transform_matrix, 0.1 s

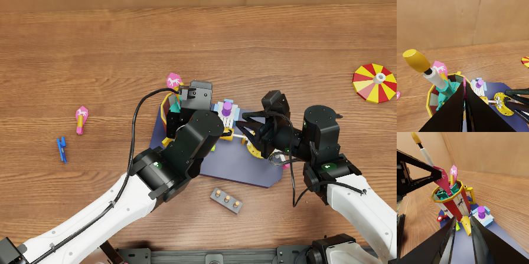R 305 -71 170, 52 77 -36, 73 -63 -28, 25. L 329 32 224, 86 -14 -49, -16 -99 0, 2. Camera 30 36 886, 33 -1 -94, -2 -100 0
right matrix: 0.442 0.728 0.524 0.305 0.116 -0.626 0.771 -0.071 0.890 -0.280 -0.361 0.170; gripper: 0.025
left matrix: 0.479 -0.157 0.864 0.329 -0.079 -0.988 -0.136 0.032 0.874 -0.003 -0.485 0.224; gripper: 0.002

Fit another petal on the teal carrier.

right matrix: 0.441 0.728 0.524 0.305 0.116 -0.626 0.771 -0.071 0.890 -0.280 -0.360 0.170
left matrix: 0.480 -0.152 0.864 0.328 -0.076 -0.988 -0.131 0.032 0.874 -0.003 -0.486 0.215; gripper: 0.000
